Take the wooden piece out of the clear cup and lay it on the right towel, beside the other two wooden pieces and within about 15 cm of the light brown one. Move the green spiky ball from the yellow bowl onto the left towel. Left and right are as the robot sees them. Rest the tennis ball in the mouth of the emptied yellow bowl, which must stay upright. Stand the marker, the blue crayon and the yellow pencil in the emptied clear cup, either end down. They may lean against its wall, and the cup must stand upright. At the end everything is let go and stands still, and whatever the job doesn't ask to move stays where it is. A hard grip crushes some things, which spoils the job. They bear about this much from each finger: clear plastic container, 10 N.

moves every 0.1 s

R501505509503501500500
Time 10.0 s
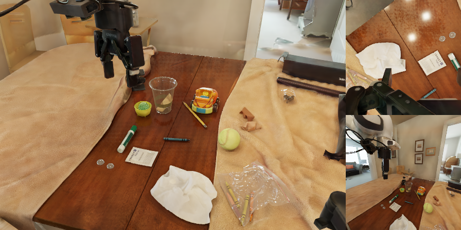C535 R473580387502598480434516573088e406477307

R501510518505501501500
R501516531508502502500
R501521539510502503500
R502524545511503503500
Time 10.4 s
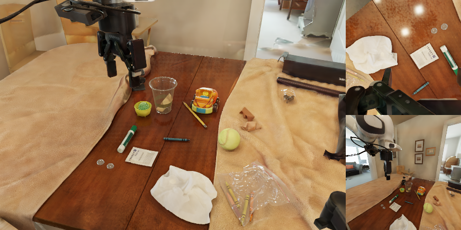C535 R473584394501599487435510575088e408477310

R502525547512503503500
R503525548512503503500
R503524548512503503500
R504523548512503503500
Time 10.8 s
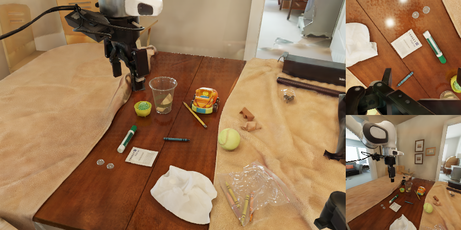C535 R473591407499600499437500577088e413477316

R505522549512503503500
R506521549512503503460
R506521550513502503460
R506522550513502503460
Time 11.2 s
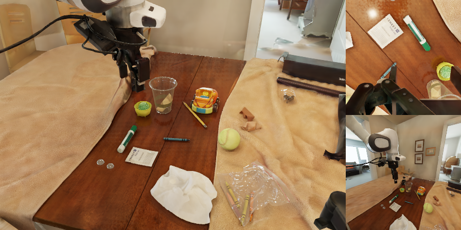C535 R474598419497599512440489579069e418478323

R506522550512502503460
R506523550512501503462
R507523551512501502473
R507523551512501502483
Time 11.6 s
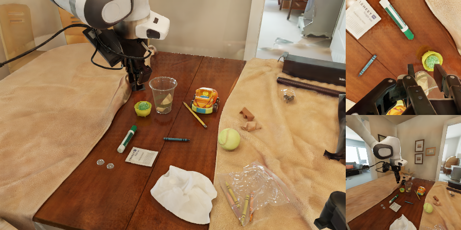C535 R475604432495597524442478579029e423481331

R506522549512501502493
R505517539509501502500
R505514535508501501500
R505511532507501501500
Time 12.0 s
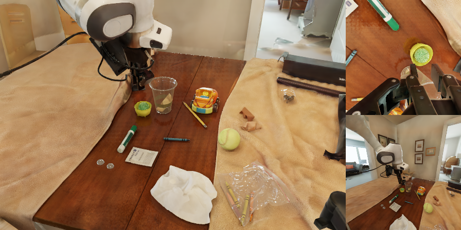C535 R475610442494595532444470577026e427484339

R505509530507501500500
R505508527507500500500
R505507521506500500500
R505506518505500500500
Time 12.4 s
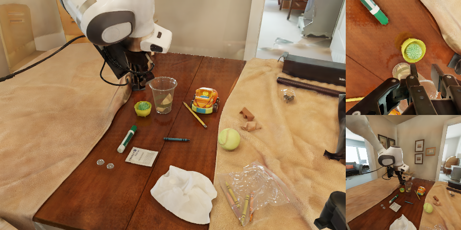C535 R475612447494593537445466576026e429486343

R506505516504500500500
R506504516504500500500
R506504516504500501500
R506504516504500501500
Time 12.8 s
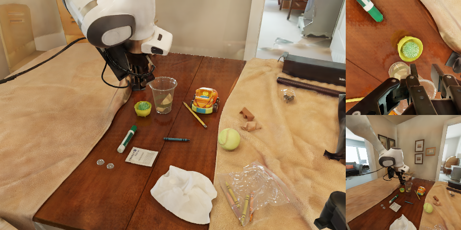C535 R475613450493592539445464576026e430487345

R506503514504500500500
R506502512503500500500
R505501509
R505500508
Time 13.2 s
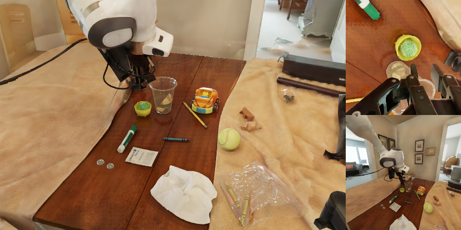C535 R476614452493591540446463575026e431488346

R504499507
R504499506
R504500505
R503500503
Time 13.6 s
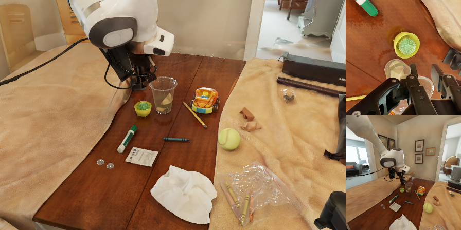C535 R477614453493591541446462575026e432488346

R502501502
hold
hold
hold
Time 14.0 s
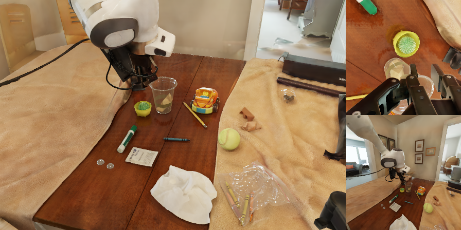C535 R477614453493591541445462575026e433489347

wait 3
R500508502499500499500
R500517504497500499500
R500529508495500499500
R500536510494499498500
R501532510494500498500
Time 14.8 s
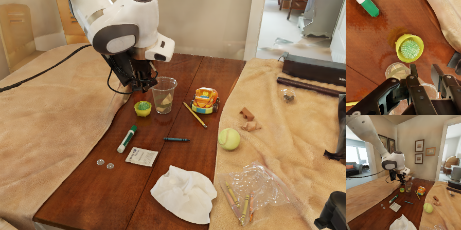C535 R477621454493592539444464575026e435491350

R501530510495501498500
R502525509496501499500
R502521508496502499500
R502518507496502499500
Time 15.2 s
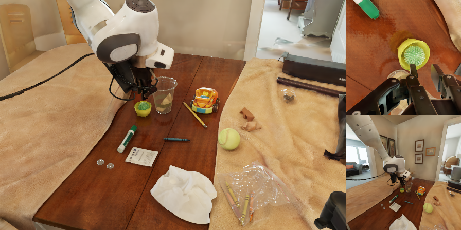C535 R476628456493593536444466575026e437496356

R502514505497502498500
R501512505498502498500
R501511503498501498500
R500511503
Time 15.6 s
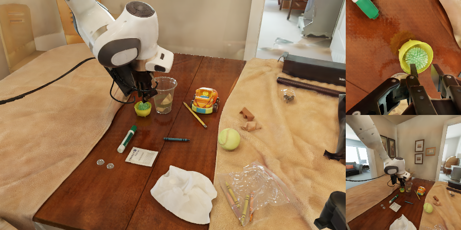C535 R476632458493593535444467576026e438498358

R500511503
R500510503
R500508503
R500505502
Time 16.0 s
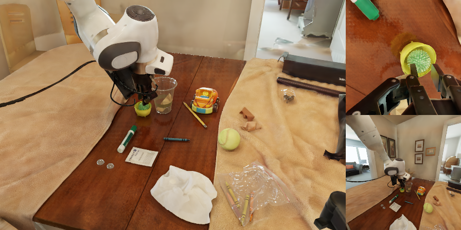C535 R476634458493593535444468576026e438499359

R500503502
hold
hold
hold
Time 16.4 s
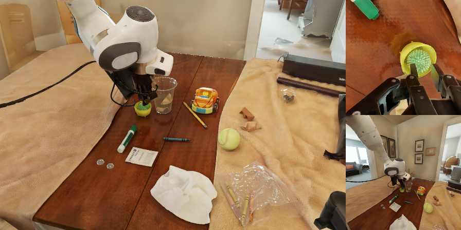C535 R476634458494594535443468576026e438499360

hold
hold
hold
hold
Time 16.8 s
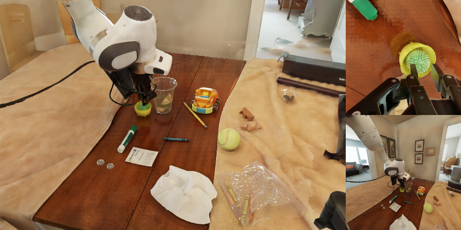C535 R476635459495594534444469577026e438500360

hold
hold
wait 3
R499502500
R498505501
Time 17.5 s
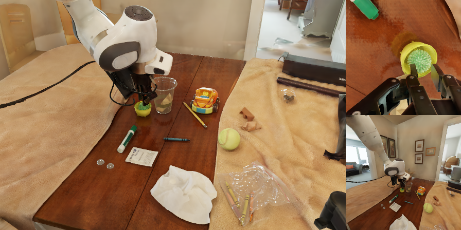C535 R476635458495594534444469577026e438500361

R498508501
R498510502
R498509502
R498508503
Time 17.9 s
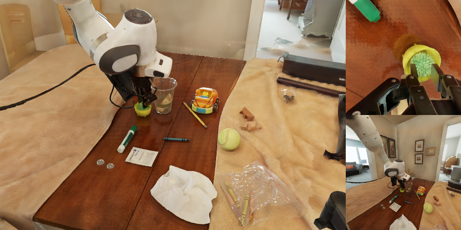C535 R476637458495594533444470577026e438501362

R498504503
R498502503
R498500503
R498499502
R498499502
R498500502
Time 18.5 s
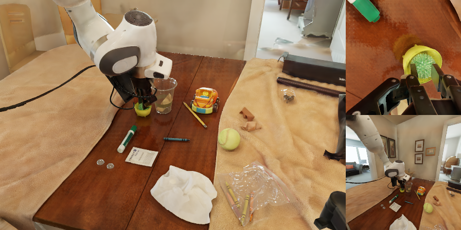C535 R476638459495594533444470577026e439502362

R498500501
hold
hold
hold
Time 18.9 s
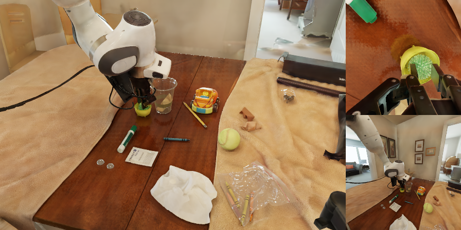C535 R475638459495594534444470577026e439502362

hold
hold
R500502500
R499504500
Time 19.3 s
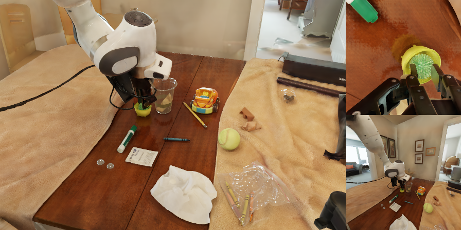C535 R476639459495594534444469577026e439502362

R499507501
R499508501
R500509501
R500509502
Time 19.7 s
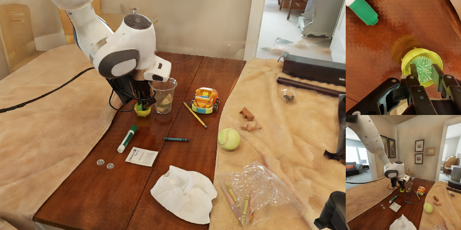C535 R475640459495594534444469577026e440503363

R500510502
R500511501
R500512501
R500513500
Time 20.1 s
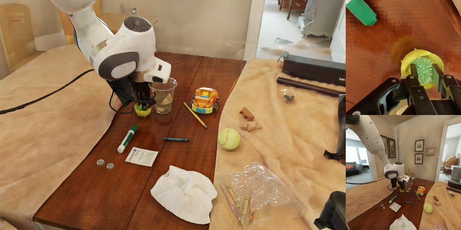C535 R475642460495594534444469577026e440504364

R500514500
R500514500
R500515499
R499517499
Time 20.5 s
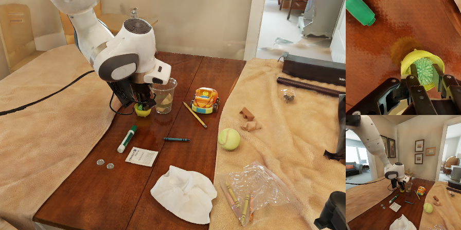C535 R475643460495594535444469577026e441505364

R499516498
R499516498
R499515498
R499515497
R499515497
R499515497
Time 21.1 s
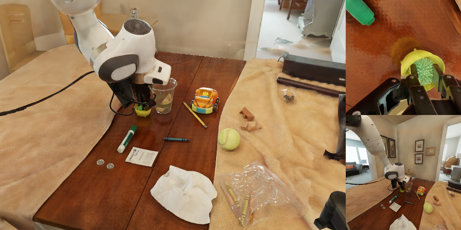C535 R475643460495594535444468577026e441505364

R499515497499499501474
R499515497498499501474
R499515497498499501476
R499514497498499500476
R499514497498499500476
R499514497
R499514497
R499514497
R499514497
R499514497
R499514497
R499514497
R499514497
R499514497
R499514497
R499514497
R499514497
R499507496
R499500495
R499494494
R499488493
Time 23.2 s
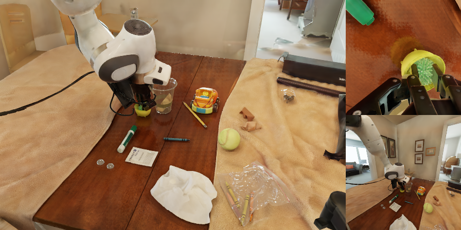C535 R476643460495593535445468577024e441505364

R500479491
R501471488
R497463486497500501490
R493458483496500501490
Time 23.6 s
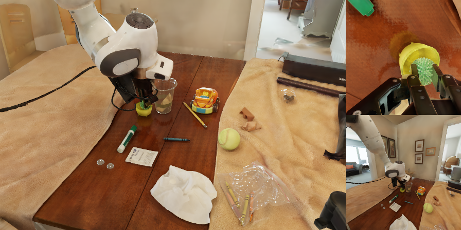C535 R477638461495593536445468577024e440502363

R477465486492503501490
R463473490489506500490
R450484495487508500490
R445491498486509499490
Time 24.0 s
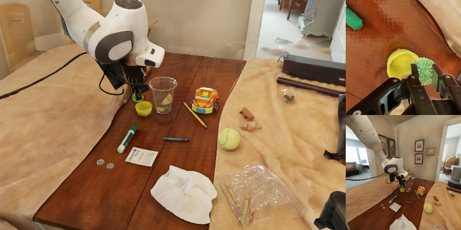C535 R469631461496596529448473581024e432498361

R446495499486509499490
R451496498486510499490
R456495499486510499490
R459494502486511499490
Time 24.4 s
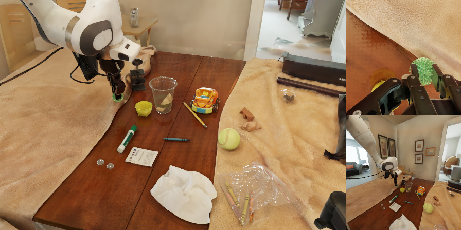C535 R452632463497598518455483587024e422497364

R460494504486511499490
R461496506486511498490
R474498504489508498490
R479504504490507497490
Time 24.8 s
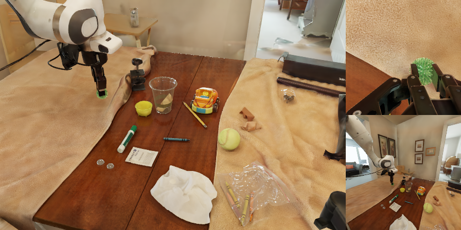C535 R439631465497600508462491592024e416498366

R484509503491507497490
R490509501492506497490
R495512501493505497490
R499513499494503497490
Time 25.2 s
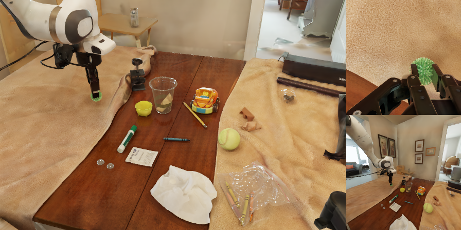C535 R434634467497600504465495594024e414501369

R502513498495503496490
R503510498496502497490
R503508498496502497490
R504506499497502497490
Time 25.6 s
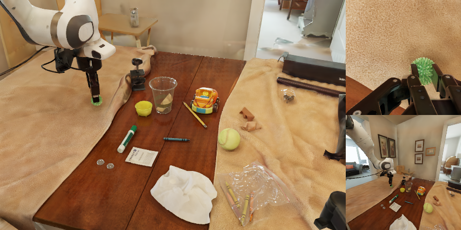C535 R434638466497600502466497594024e414503371

R504506499498502497490
R503507499498502497490
R503507500498502497490
R503505501499502497490
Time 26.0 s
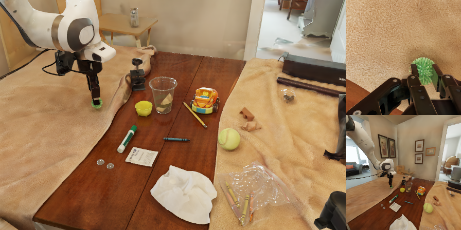C535 R434641466498600501466499594023e414504372

R503502502499502497490
R503500501499501497531
R503498501499501497531
R503497501499501497531
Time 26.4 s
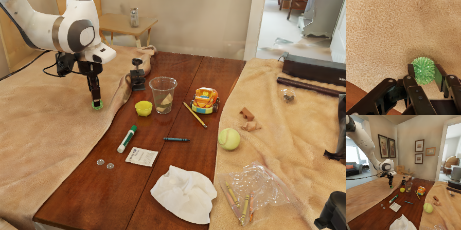C535 R434641466498600501466499594037e414505373

R503498501499501497523
R503498500499501497513
R502499499
hold
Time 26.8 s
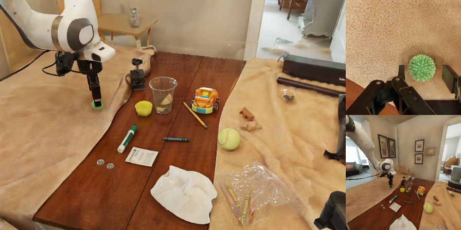C535 R435641467500600501467499594055e413505373

hold
hold
hold
hold
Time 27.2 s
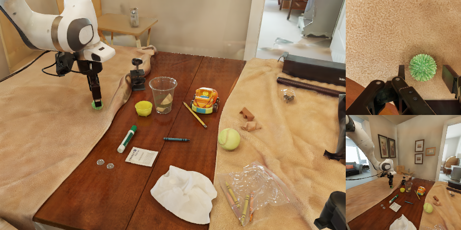C535 R435641466501600500467500594055e413505373

hold
hold
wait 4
R499489500502504504500
R499479500503508508500
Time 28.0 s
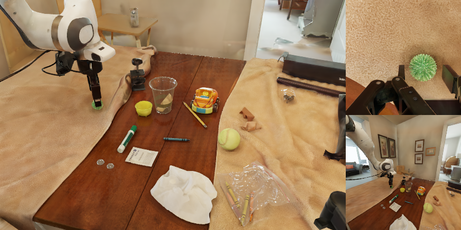C535 R435641466500600500468500595055e414505373

R500466498506513514500
R502456496508516518500
R512455491509517521500
R521460485510517521500
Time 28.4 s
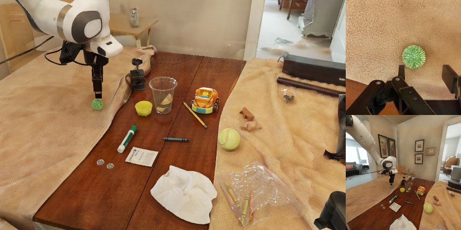C535 R438631468486599508486490598055e419501368

R529469481510516521500
R534477480510516520500
R536481480510516520500
R536483482510516520500
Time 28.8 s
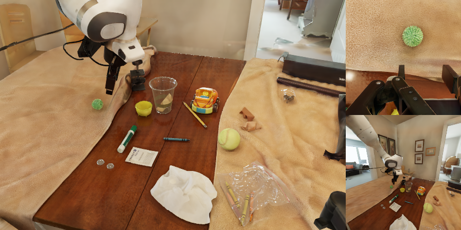C535 R448626465472594519504482598055e426498363

R536483483511516519500
R536482484511516519500
R536481485511517518500
R537481485511517518500
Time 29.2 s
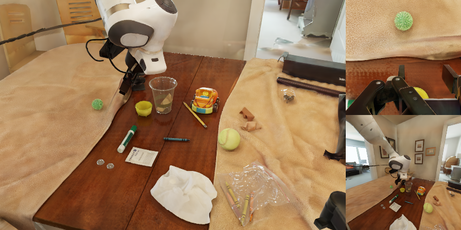C535 R463622461458584534528476593055e436497359

R538481487511517518500
R539481488511517518500
R540483490512518519500
R541485492512519519500
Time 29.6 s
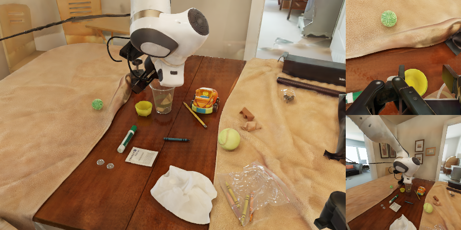C535 R474618457452574547546476585055e442497355

R541489494512519519500
R541494495511519518500
R540499496511519518533
R539502497511519518533
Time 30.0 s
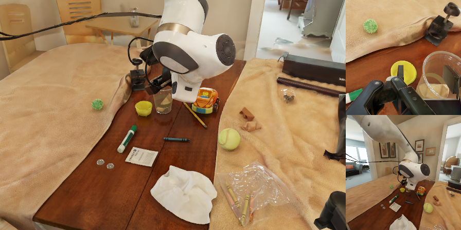C535 R487615453450557565568480570062e450500351

R536507498511520518531
R533511499511520518520
R525521501511519518510
R518527502510518516500
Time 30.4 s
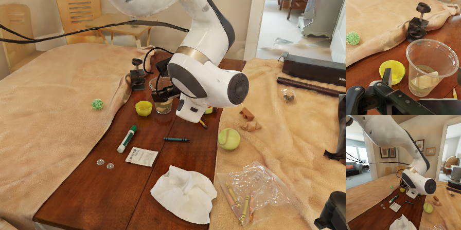C535 R495617451453543577582488557088e457504350

R512527503508515512500
R508525504507512509500
R506520504506510507500
R506515504505509506500
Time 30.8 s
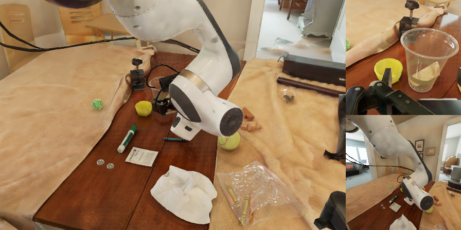C535 R497625452458532585589496545088e463511351

R506513502504508505500
R507511501504507504500
R507511501504507503500
R507508501503506502500
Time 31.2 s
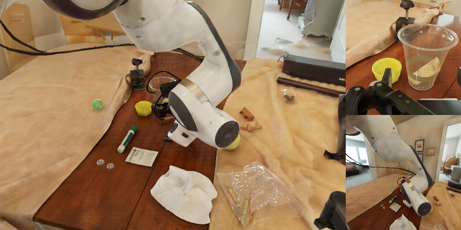C535 R497628452460528588591500541088e465514351

R506509501503506502500
R505509501503506502500
R505508500503506501500
R505506500502505500500
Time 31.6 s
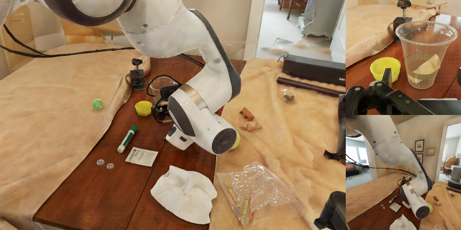C535 R497630452462525589592501539088e467516351

R505504499502504500500
R505502499501503499500
R506501499501503499500
R505502499501503499500
R505502499501503499500
